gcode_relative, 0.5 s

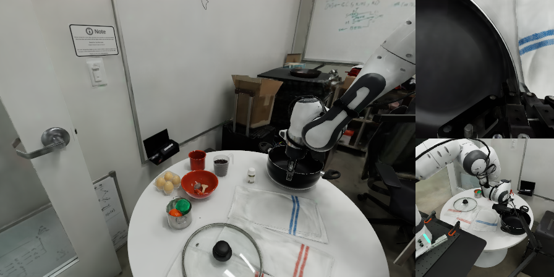R 585 -244 77, 0 0 -100, -13 99 0, 4. Camera 449 517 624, 53 -71 -46, -80 -60 0

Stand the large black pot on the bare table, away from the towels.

G91 G1 X0.0 Y1.2 Z2.7 A-0.1 B-0.2 C-1.2 S0.0
